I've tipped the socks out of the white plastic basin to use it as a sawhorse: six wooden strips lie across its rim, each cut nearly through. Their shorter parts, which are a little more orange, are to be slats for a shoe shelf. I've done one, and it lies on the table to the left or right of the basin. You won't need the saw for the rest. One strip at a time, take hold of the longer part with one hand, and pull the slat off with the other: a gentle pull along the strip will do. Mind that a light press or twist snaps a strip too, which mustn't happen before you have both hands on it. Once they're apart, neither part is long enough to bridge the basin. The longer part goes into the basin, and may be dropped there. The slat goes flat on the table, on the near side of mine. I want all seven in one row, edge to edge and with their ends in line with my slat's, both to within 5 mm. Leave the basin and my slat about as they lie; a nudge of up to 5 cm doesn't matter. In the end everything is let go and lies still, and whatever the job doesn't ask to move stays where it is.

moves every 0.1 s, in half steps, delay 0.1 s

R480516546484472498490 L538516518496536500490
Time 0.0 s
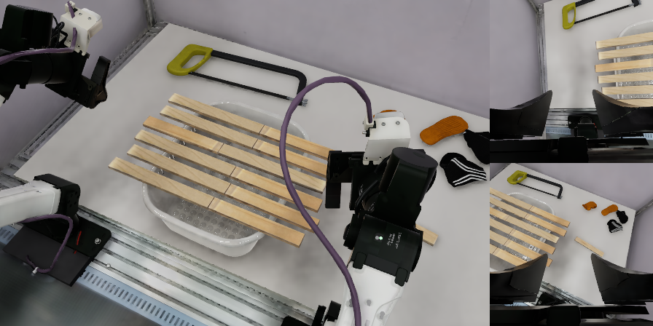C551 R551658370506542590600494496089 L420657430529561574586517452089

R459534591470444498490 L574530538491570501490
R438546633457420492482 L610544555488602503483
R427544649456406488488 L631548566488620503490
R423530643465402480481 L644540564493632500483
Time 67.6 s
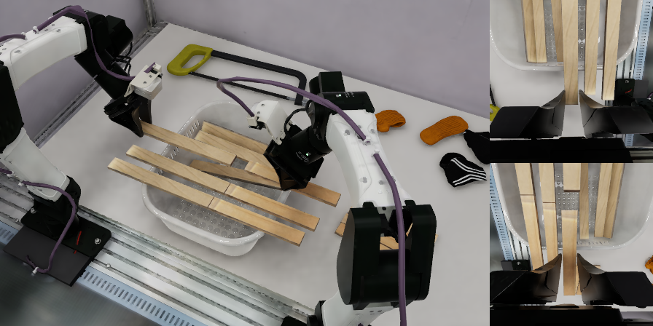C551 R519681387450583525544499590028 L448683422560574471457500410028

hold
hold
hold
R550502477502504496490 L531502492
R598502453507506496490 L562504482
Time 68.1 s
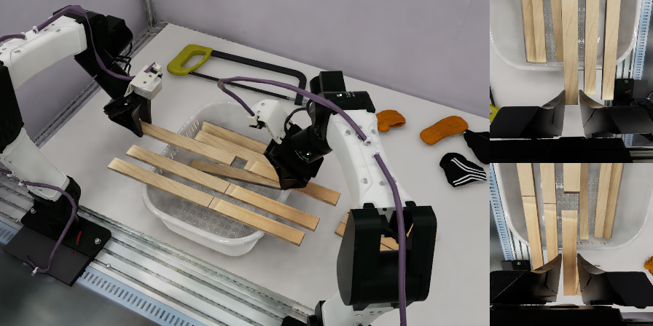C551 R519680387449582525543499590028 L448683422560574471457500410028

R640502429510508493490 L589504471502500499490
R650508408509504492490 L600506474
R635518403507496493490 L595508481503490498490
R623530406504492495490 L590510487502486499490
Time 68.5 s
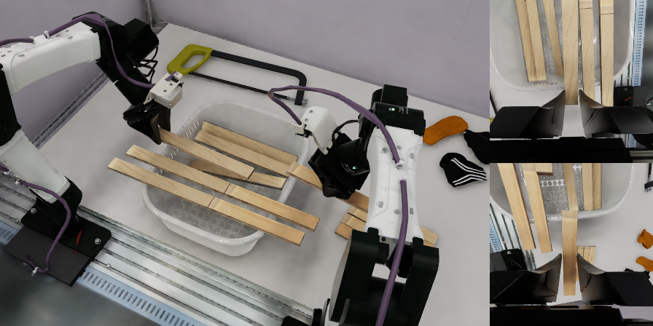C551 R542678380456581538554490584028 L460683415558574467451500413028

R598556420502488496490 L569512496502486499490
R575574432503486498490 L550514504500484500490
R541612452504486500490 L529512512500486500505
R521636470507490500490 L517510515502488499500
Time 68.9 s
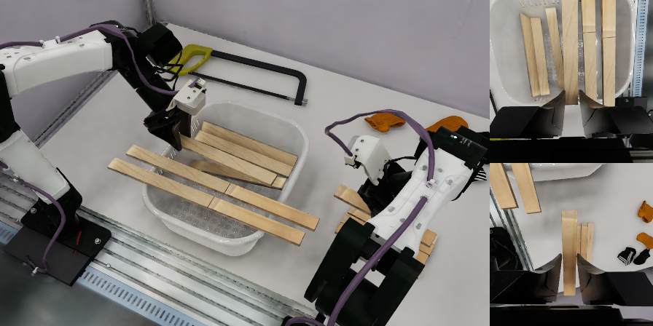C551 R562683368462582543557484581028 L470683412559574468452500412028

R507658488509494496490 L509510513503492501514
R509658506515498490490 L508510512503494501513
R514636517517500489490 L507510510503494501511
R519612526517500489490 L507510510
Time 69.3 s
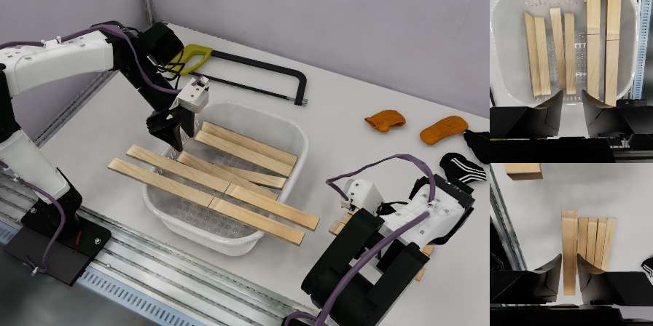C551 R561706363459581542555486582028 L471683413560574469454500411040

R523578528513500491490 L482492505508496497500
R517560522510500493490 L453476497511498495500
R507538515507500496490 L398478485515500493500
R499526506 L352480477520502490500
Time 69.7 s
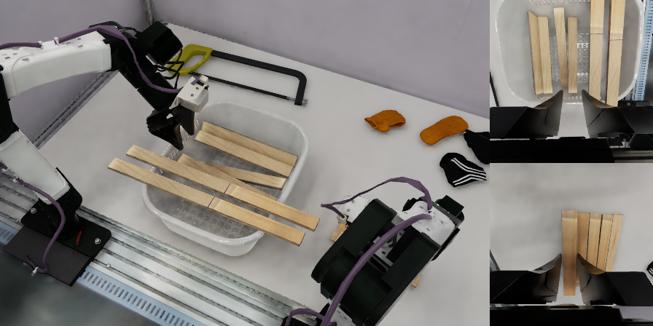C551 R564717366463580547554478581028 L469682414562574473457504410041

R493520500 L346504471519504493500
R488520496499500506490 L367522460513510494500
R486520493495500508490 L423536459504516495500
R482520490495500508490 L463540464498518497500
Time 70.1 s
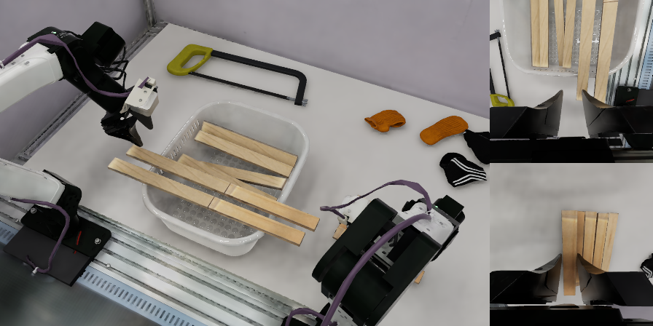C551 R565717368465580549554474580028 L448680414566574487462517409041

R485518491495500508490 L490528470495516496500
R488512493 L500512478496512493500
R496504498 L502504482496508493500
L502502482494506494500
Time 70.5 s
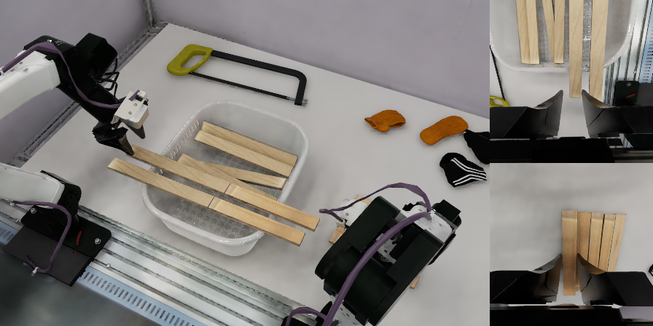C551 R564720366463580548554477581028 L444684412564575484458517411041

L501502483494506494500
L501502483494506494500
L501502483495504496500
L499502487496502498500
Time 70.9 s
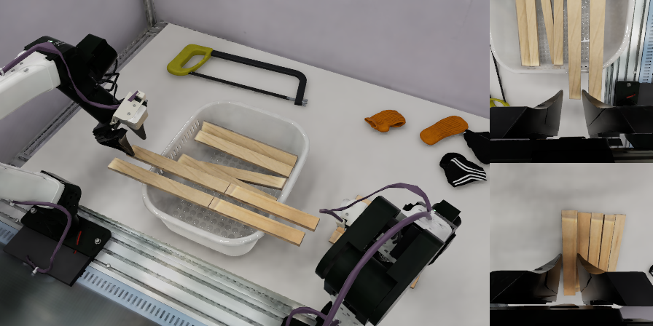C551 R563720366463580548554477581028 L445685411565574482456517412041

L499500491
L500498496
hold
hold
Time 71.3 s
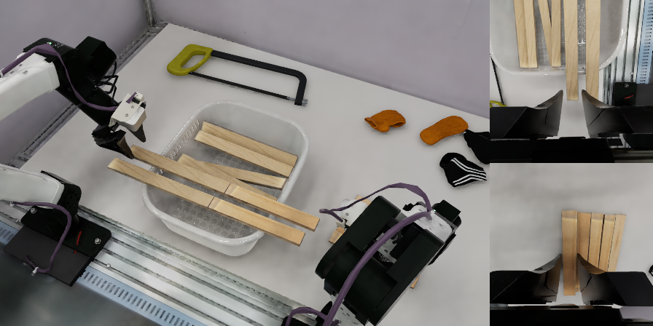C551 R563720366463580548554477581028 L445685410566573480456516412041

hold
hold
hold
R498500497
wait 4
